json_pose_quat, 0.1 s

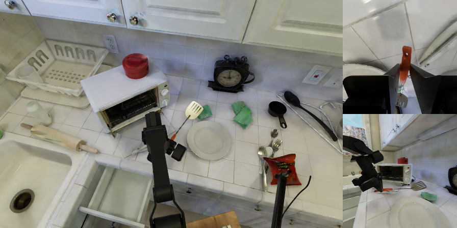R 348 -67 73, 29 -29 -91, 71 70 0, 14. Camera -7 -6 820, 56 -12 -82, -23 -97 -1
{"arm": {"position": [0.348, -0.067, 0.073], "rotation": [0.192, 0.377, 0.903, -0.080], "gripper": 0.014}}

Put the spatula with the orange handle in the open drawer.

{"arm": {"position": [0.325, -0.040, 0.073], "rotation": [0.188, 0.361, 0.910, -0.073], "gripper": 0.000}}
